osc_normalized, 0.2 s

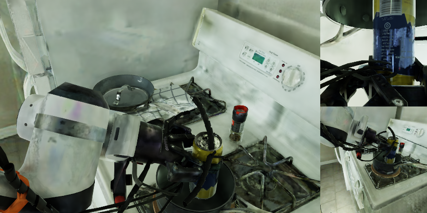R 545 -114 187, 77 -52 -36, 56 83 2, 57. Camera 216 -362 594, 51 63 -58, 78 -63 0

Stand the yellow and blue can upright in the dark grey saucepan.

[0.000, 0.000, -0.042, 0.005, 0.003, -0.006, 0.62]
